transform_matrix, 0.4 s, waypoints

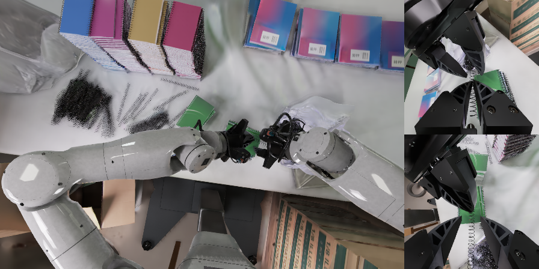R 365 -97 177, 5 39 -92, 95 -31 -8, 40. L 373 -64 177, 21 -68 -70, -83 25 -50, 11. Camera 333 83 931, 4 1 -100, 14 -99 -1
right matrix: 0.323 0.945 0.047 0.365 0.866 -0.315 0.388 -0.097 0.382 -0.085 -0.920 0.177; gripper: 0.040
left matrix: -0.521 -0.827 0.212 0.373 -0.683 0.255 -0.685 -0.064 0.512 -0.502 -0.697 0.177; gripper: 0.011

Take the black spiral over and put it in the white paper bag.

right matrix: 0.324 0.945 0.049 0.366 0.865 -0.317 0.390 -0.096 0.384 -0.084 -0.920 0.177; gripper: 0.000
left matrix: -0.521 -0.827 0.212 0.373 -0.683 0.255 -0.685 -0.064 0.512 -0.501 -0.698 0.177; gripper: 0.000
